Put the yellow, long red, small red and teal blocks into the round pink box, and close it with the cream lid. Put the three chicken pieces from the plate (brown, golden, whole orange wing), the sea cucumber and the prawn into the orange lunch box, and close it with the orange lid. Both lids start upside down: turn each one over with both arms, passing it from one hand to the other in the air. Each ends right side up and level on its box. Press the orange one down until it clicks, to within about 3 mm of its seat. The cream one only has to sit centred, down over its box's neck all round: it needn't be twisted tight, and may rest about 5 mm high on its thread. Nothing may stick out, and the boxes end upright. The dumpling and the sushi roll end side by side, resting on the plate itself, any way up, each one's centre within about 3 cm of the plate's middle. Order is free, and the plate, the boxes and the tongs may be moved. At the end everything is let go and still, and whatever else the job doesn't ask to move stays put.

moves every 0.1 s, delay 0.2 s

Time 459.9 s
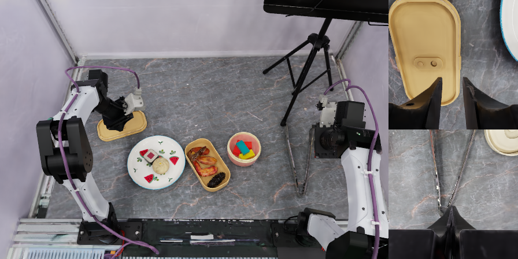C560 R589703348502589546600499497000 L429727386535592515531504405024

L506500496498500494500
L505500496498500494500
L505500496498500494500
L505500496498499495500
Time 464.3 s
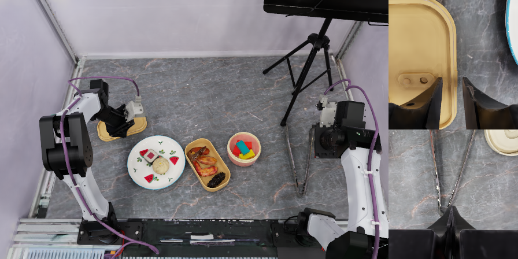C560 R589703348502589546600499497000 L431737384541590514531500405024

L499502496498500501486
L499502495
L499502495
L499502495
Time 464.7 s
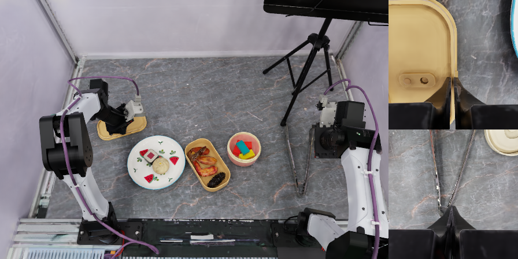C560 R589703348502589546600499497000 L431737385541590515532502405003

R493495502502499505528 L500487495
R486491504503497510528 L502472495
R486491504503497510524 L501470496498500500498
R482487505504496513500 L507458498498499497498
R479484506504496514500 L514447501500498493498
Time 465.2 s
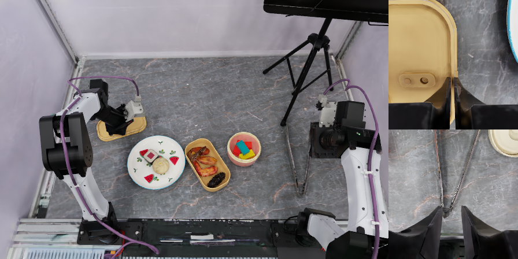C560 R588703348498588547600502499027 L430736384540591513532499405003

R476482507505495517500 L521438503501497490498
R472480508505495520500 L532436500500495484498
R469479507506494523500 L542437496498494479498
R473482506505495520500 L540444495499495481498
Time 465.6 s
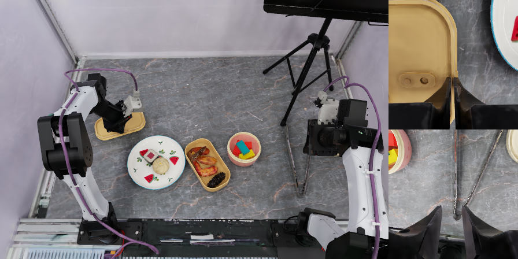C560 R583700350486585550599513504028 L431729383542590508533493406003

R471480506505494521500 L543443495499494479498
R469477508506494522500 L546442495499493477498
R474479507505495519500 L540446497501494479498
R473477509506495520500 L542442497501494477498
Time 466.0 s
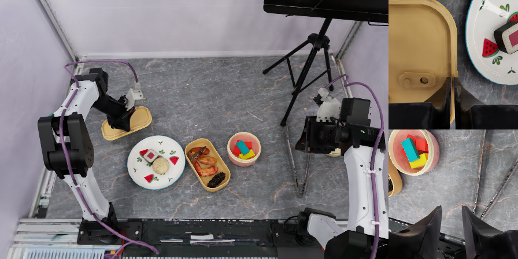C560 R575697351469580552595530510028 L440722380554584503537480409003

R470474510507494522500 L545440497500493476498
R475476510507495519500 L539443499502494479498
R472475511508494521500 L543440498501494477498
R470474511508493522500 L545438496501493475498
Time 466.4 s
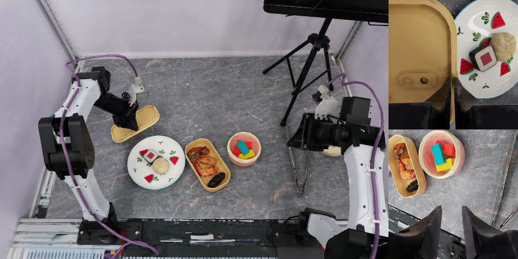C560 R568693352454572553588545516028 L449716378566575502539468414003

R474478509507494519500 L539442498502494478498
R472479508507493521500 L542440496501494476498
R468480507506492523500 L545440495500494475498
R472484504505492520500 L539447496501495477498
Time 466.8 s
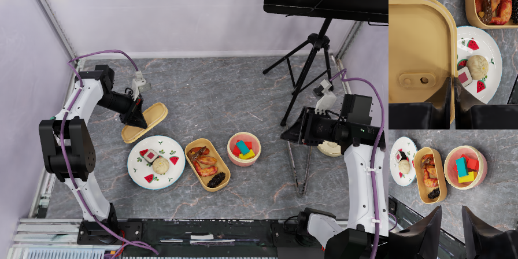C560 R562688356442559556579557522028 L457708376576565502539457419003

R470480504506492521500 L541445494501495476498
R469477505507491522500 L543442494500494474498
R473480503506492519500 L537446495502495477498
R472477504507492521500 L540442495502495475498
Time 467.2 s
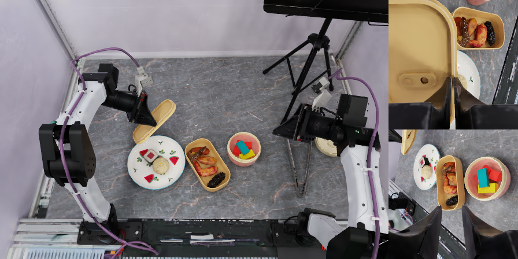C560 R555685358430546555567568528028 L466702375584554504538446425003

R471473505508492522500 L541438496502495473498
R475477503507493519500 L535444496502496476498
R474474503508492520500 L537439496503497475498
R473470504509492521500 L539434497503497473498
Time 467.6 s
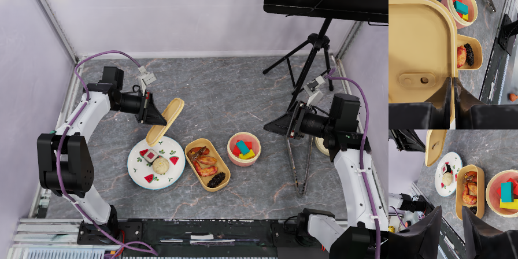C560 R548682360421531552553578534028 L476696373591541508535435433003

R477475502508493518500 L532441495504498477498
R475472503509492519500 L535435494505498475498
R475470506510493521500 L536430495505497474498
R480477505508494517500 L530436494507498478498
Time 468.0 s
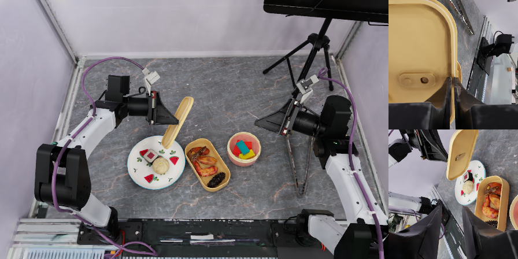C560 R540677361414514549536584540028 L485691372595527513529424441003

R474475504508494519500 L532433493507497477498
R473470504510495519500 L530431495507495477498
R473472503510496518500 L526437494508494479498
R475479503507499514500 L522440494508495481498
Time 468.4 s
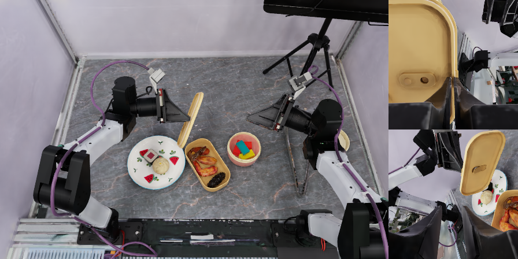C560 R532673363410497543519587546028 L494683370598511516518417448003

R481481503506502510500 L515445496508495483498
R482483503506503507500 L512451497508495485498
R484488506504503505500 L510457496508496487498
R487492509502503504500 L509461496508496488498
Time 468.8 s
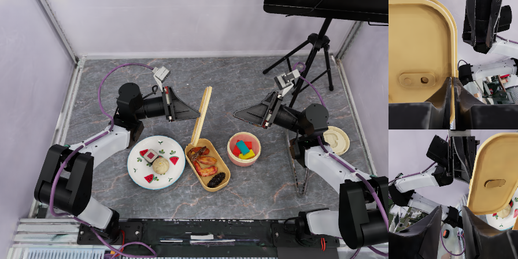C560 R524668363408485537506586551028 L501675369598499519509414451003

R489491509502504504500 L507464496508497489498
R491488509503504504500 L506467497508497490498
R491486508504503504500 L506468497507497491498
R491486508505503504500 L506469497507497491498
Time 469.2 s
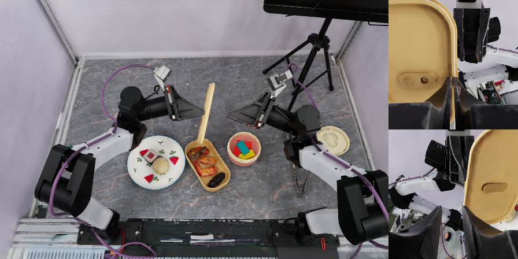C560 R519669364409484537505587550028 L504672368597493522505412452003

R491487507505503503500 L506470496507498492498
R494488506504503503500 L504472496508498492498
R497487505504503503500 L502473497508498493498
R499488506504503502500 L501474497509498494498
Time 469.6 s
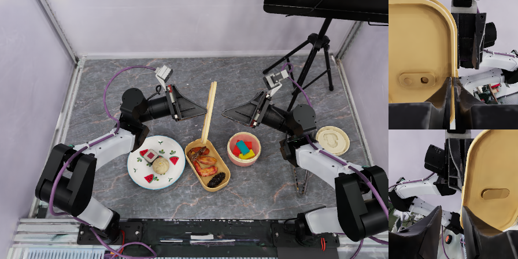C560 R516668364409482537503587550028 L505670368597491524503412453003

R500489506504503502500 L500474497509499494498
R500489505504502502500 L500474496509499495498
R499490505504502502500 L500474496509499495498
R499491504504502502500 L500476496509499495498
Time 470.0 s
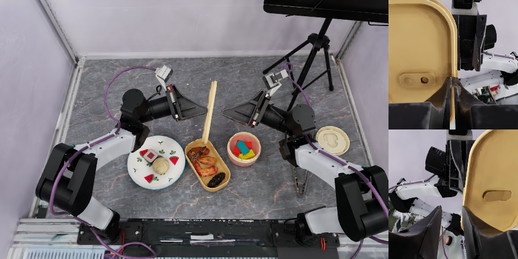C560 R516668365409482538503586550028 L506670368596490525503411454003

R500494502503501501500 L500477496508500496498
R500497501 L499480496507500496498
L499483497505500497498
L499487499503500498498
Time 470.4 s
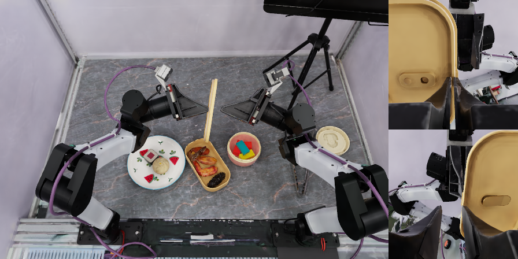C560 R516665366410479538503585553028 L506667368596486524500414450003

L500493500
L500497501
hold
L500502501
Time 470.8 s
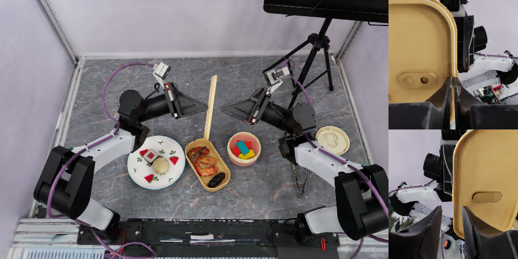C560 R516665366410479538502585553028 L506663367596483524498416447003

L500502501
L500502501
L500502501
L500502501
L500503501
L500503501
L500503501
R495501501 L500503501
R490501502500499501500 L500502501
R488501502
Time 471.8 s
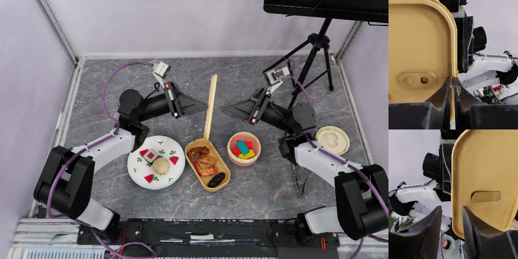C560 R516665366410479538503584554028 L506663367596483524498415447003

R488500502
R490497502
R491493502503501502500
R492494502502501501500
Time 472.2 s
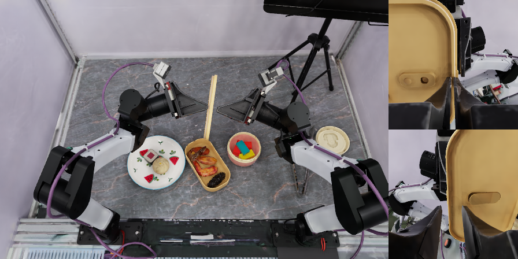C560 R512667367409480537502585552028 L506663367596484524499415447003

R491495502
R491496502
R493497502
R495500502
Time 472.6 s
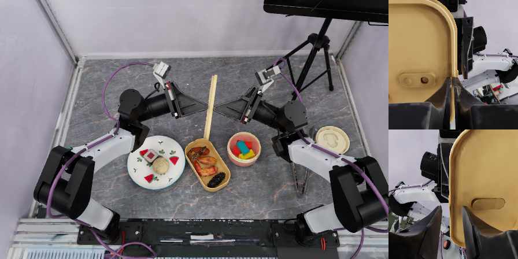C560 R510665367409478536501584555028 L506663367596484524499415447003

R498501502
R499501502
R498501502
R498501501
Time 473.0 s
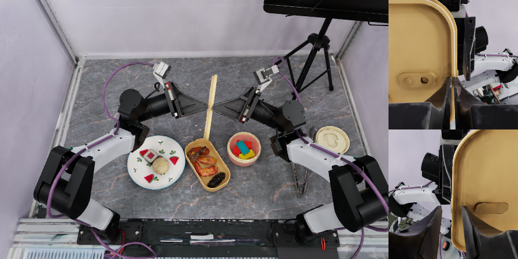C560 R509665367409478536501584555028 L506663367596484524499415447003

R498501501
hold
hold
hold
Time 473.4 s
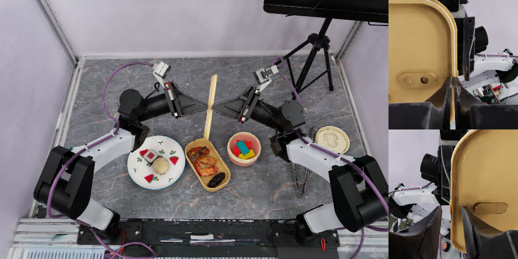C560 R509665367410478537502584554028 L506663367596484524499415447003

hold
R499500500
R498500500
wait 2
R499500500501500500472
R499500499501500500472
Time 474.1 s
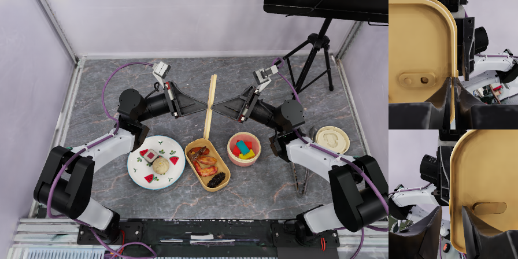C560 R509665368410478538502584554028 L505663368596484524499415447003

R499499499501499501483 L501501499
R499500498 L502501497
R499500498 L502501497
R499499498 L502501497
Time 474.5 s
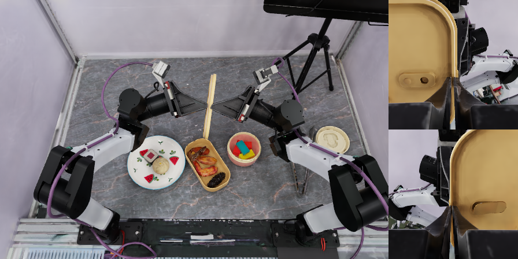C560 R509665368410478538502584554003 L505663368595484525499415447002

R499499498 L502501497
R499499498 L502501497
R499500498 L502501497
R499500498 L501501497
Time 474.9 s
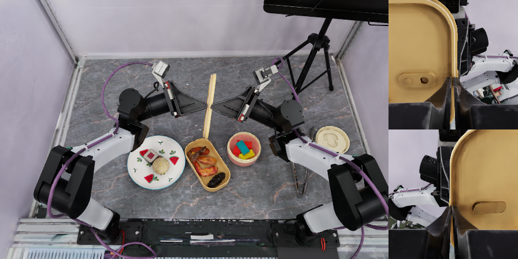C560 R509665368410478538502584554003 L505663368595484525499415447002

R499500498 L501501497
R499500498 L502502497
R500500498 L502502497
R500500498 L501502497
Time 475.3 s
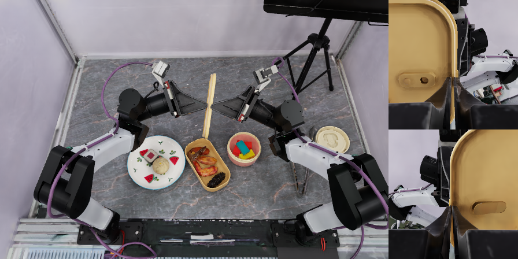C560 R509665368410477538502584555003 L505663368595483525499415447002

R500500498 L501502497
R499500498 L501502498
R500500498 L501501498
R500501498 L501501498
R500500498 L501501498
R499500498 L501501498500500500520
R500500498 L501502498500500500520
R500500498 L501502498500500500517
R500498497 L501505499
R500498496 L501505499
R500498496 L501505499
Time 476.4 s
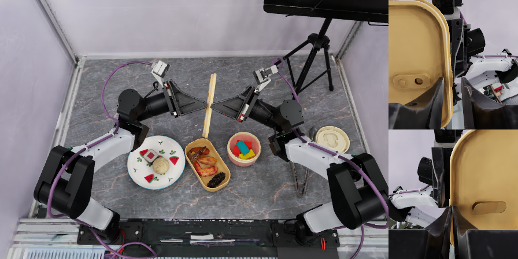C560 R509666369411478539502584554003 L505662368595482524498416445021

R500498496 L501505499
R500498497 L486505501
R500498497 L471504503
R500498497 L467504504
R508501497500500498498 L456500503
R519503500500503496498 L449494502
R526506500499503494498 L444491498503498500500
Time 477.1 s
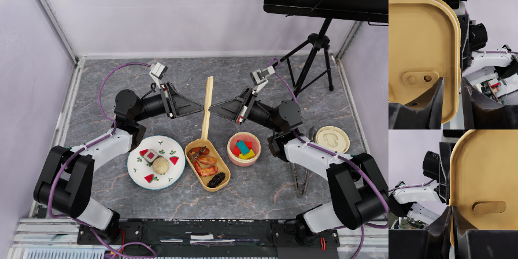C560 R507666366409478535500584554003 L501665368596485522498414449021

R524507501499504494498 L456490497504498500500
R514515501498503490498 L457491492504499500500
R503524499496502485498 L456494489503499500500
R498529499495502481498 L448496488
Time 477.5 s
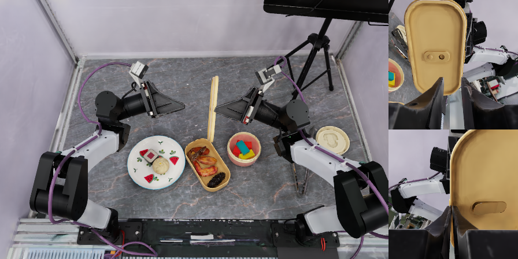C560 R511664365408480533502583556003 L488664369596485524499414449021

R500522501496503485498 L456495492502498499500
R496520499498502482498 L473493492503499499500
R494522498498501478498 L487495494
R492526496498501473498 L491498498
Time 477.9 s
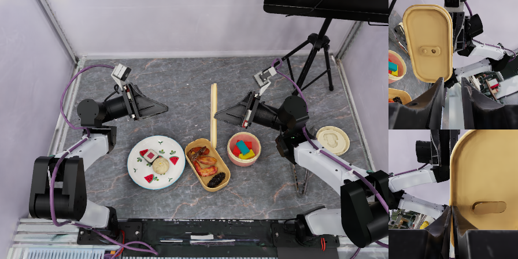C560 R511670363406494533513585552003 L477664366596484524499414448021

R492529495498502471498 L491500502
R494535495497503469498 L491501504499497500500
R497540495496503467498 L492501504499497500500
R498541495496503466498 L494501504499497500500
